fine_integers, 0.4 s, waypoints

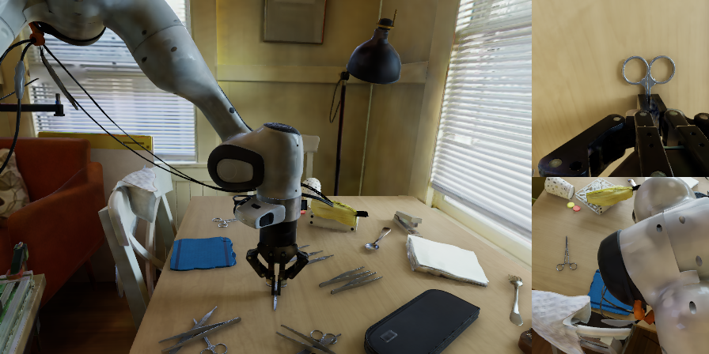R 556 -41 13, 2 1 -100, 86 -50 1, 5. Camera 252 -579 432, 43 86 -27, 90 -44 3
55594,-4079,1332,27224,15639,258,458

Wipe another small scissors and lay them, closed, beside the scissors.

54694,-2464,7291,27192,15724,-38,0
